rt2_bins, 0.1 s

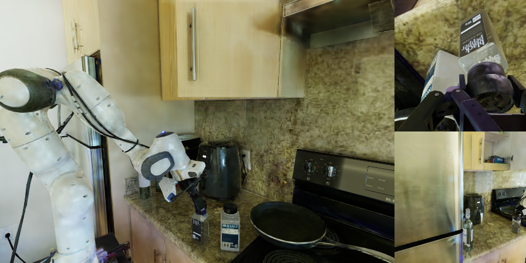R 416 -167 144, 38 -11 -92, 32 95 2, 54. Camera -46 -736 565, 61 78 -14, 79 -62 -1

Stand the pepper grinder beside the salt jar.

0 128 128 128 128 128 128 215
